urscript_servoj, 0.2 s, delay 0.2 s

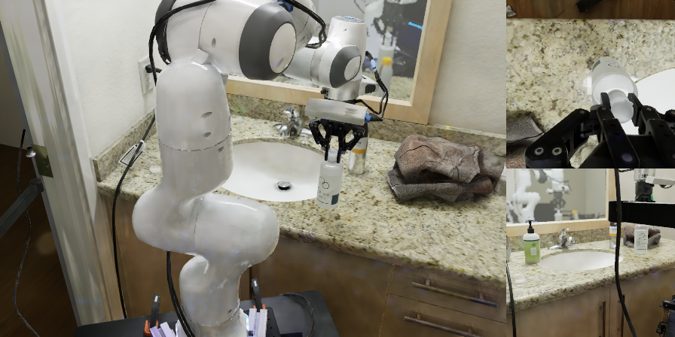R joints -26 -5 -21 -131 -2 125 -14, 343 -357 174, -1 3 -100, 54 84 1, 27. Camera -699 57 845, 83 -17 -54, -20 -98 0
servoj([-0.4466, -0.0861, -0.3596, -2.2924, -0.0304, 2.1888, -0.2401])
rq_move(177)

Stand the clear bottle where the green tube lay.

servoj([-0.5168, -0.1090, -0.4391, -2.3219, -0.0645, 2.2279, -0.3493])
rq_move(254)
